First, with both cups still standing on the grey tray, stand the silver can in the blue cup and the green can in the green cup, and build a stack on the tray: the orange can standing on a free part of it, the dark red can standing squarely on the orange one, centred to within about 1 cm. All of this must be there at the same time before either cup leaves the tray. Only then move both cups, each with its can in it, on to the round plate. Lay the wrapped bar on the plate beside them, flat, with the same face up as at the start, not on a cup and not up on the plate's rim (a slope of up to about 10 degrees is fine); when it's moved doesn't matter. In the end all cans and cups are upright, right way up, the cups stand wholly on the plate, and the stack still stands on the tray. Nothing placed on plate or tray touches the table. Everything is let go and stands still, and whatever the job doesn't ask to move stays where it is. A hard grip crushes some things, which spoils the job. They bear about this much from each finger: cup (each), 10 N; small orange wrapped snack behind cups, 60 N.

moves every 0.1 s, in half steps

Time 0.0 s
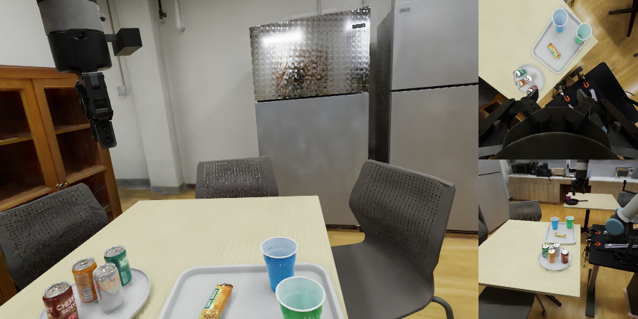C514 R442516360502600503553501415085

R493512508498502498500
R486524513
R468556532498514498500
R454580545498522500500
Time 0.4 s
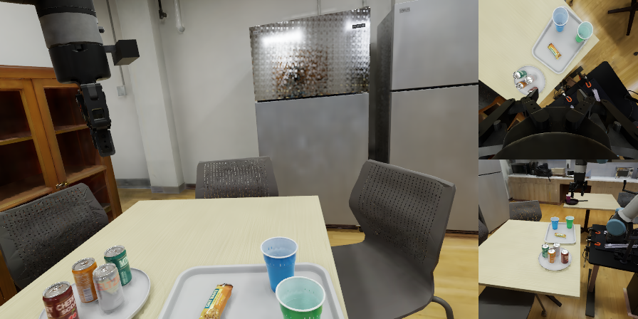C514 R439521364503600502549500413085

R439606560498538502500
R434616563498544502500
R430624566498552502500
R430624566498552502500
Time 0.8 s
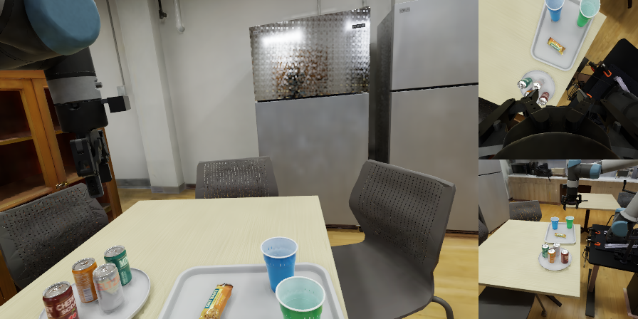C514 R428541376502600501523501403085

R432622564498554502500
R430622564498556502500
R432624562497556503500
R432624562497554503500
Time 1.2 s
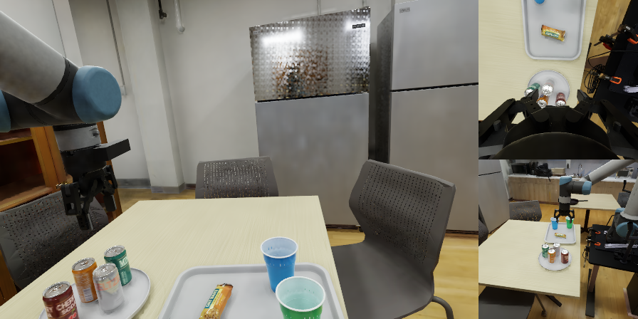C514 R416563389501600501488501401085

R433624560498548502500
R435622559498546502500
R447606548500536502500
R457590538498528502500
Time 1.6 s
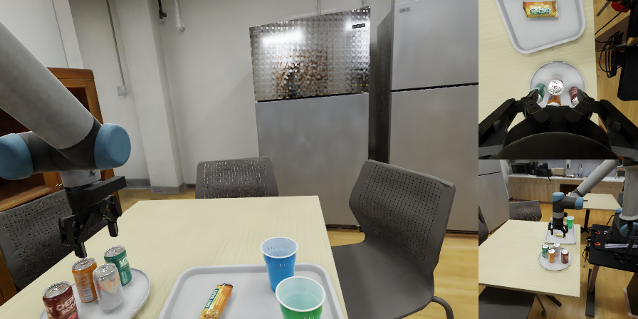C514 R406583399500600500462500408085

R472562520500514500500
R482546512498506500500
R492522502
R496512499
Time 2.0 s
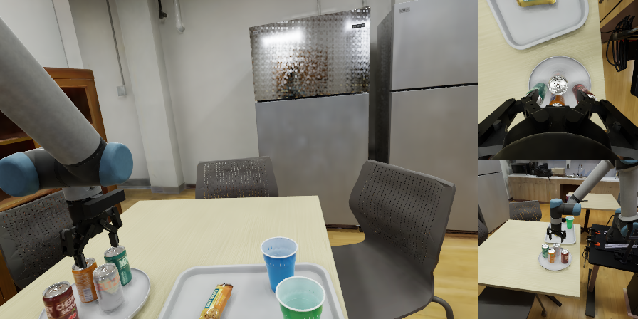C514 R403590402500600500458500409085

R497504497
R497504497
R497504497
R497504495
R499502496
R499502496
hold
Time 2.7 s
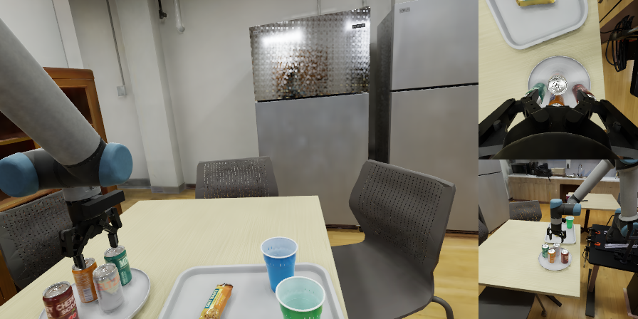C514 R403590402500600500458500409085

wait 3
R502510500500500500491
R506520499500500500491
R508538498500500500491
R510548498
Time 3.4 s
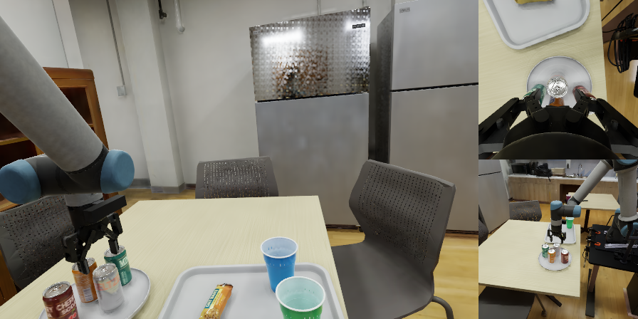C514 R403595402500600500458500409076

R506542499
R504530499
R502514500
R502508500
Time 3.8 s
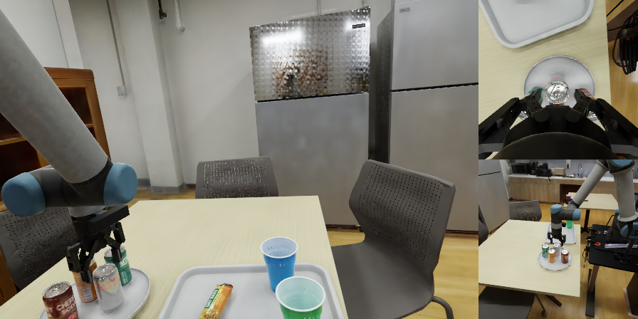C514 R404600401500600500458500409076

hold
hold
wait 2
R502500500500500500460
R502498500500500500460
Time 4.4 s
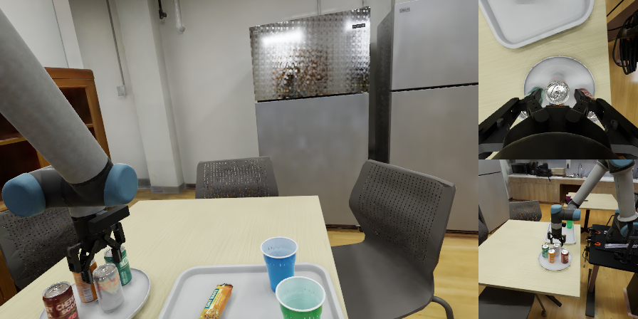C514 R404600401500600500458500409068

R502498500500500500460
R500496500500500500460
R502484502500500500460
R504472501500500500460
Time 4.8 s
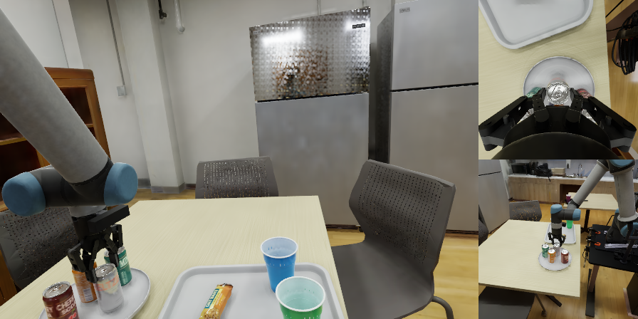C514 R404599401500600499458499409054

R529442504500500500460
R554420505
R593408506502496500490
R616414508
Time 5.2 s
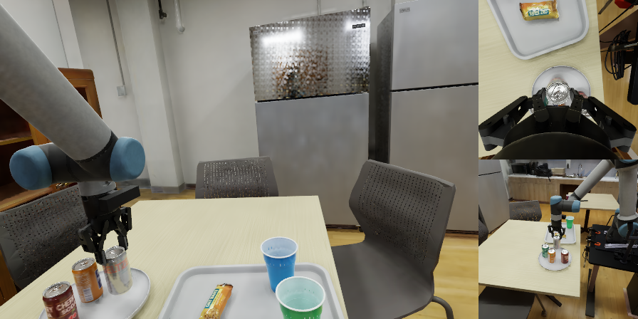C514 R415586401500600499459499409049

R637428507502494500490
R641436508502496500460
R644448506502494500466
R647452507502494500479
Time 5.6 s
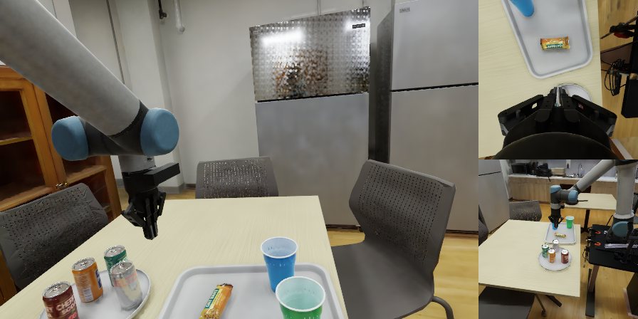C514 R441576402499600499462499408004

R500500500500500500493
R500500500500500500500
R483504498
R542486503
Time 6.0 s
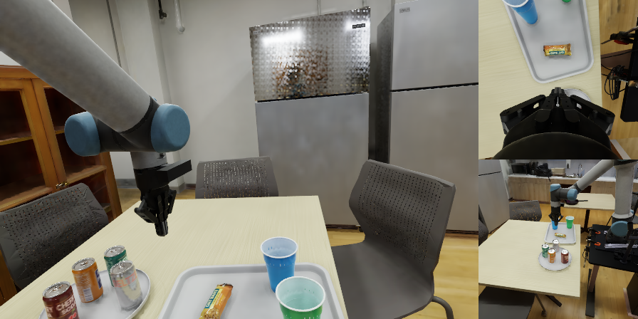C514 R444576401499600499462499407001

R498496502
R500496502
R500496502
R486498503502498500540
R474502504504498499540
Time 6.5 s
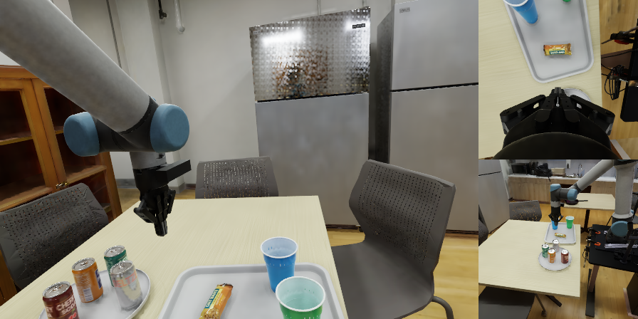C514 R443576402499600499463499407007

R442514504504494499540
R417522506502492498540
R389534506500486498540
R382540505500484498540
